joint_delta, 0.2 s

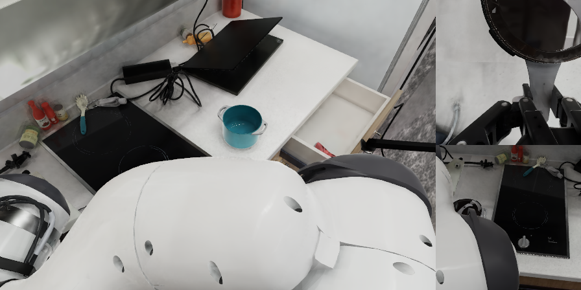R joints 17 23 8 -97 -3 120 -65, 606 266 113, -1 0 -100, -100 -2 1, 24. Camera 232 193 767, 39 -46 -80, -76 -65 0

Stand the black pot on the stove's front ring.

R471497498495501502451476
